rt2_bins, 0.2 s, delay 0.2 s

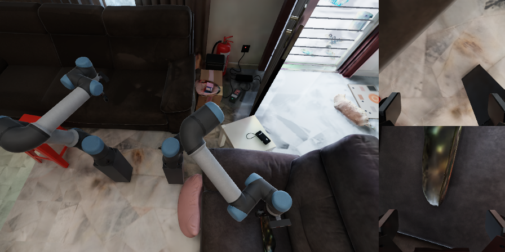R -362 -805 629, -8 -14 -99, -16 98 -13, 85. L 328 242 740, -3 0 -100, -68 -73 2, 85. Camera -481 -388 1698, 53 2 -85, 4 -100 0

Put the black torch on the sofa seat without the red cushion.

0 146 132 140 129 131 134 0 128 128 128 128 128 128 0
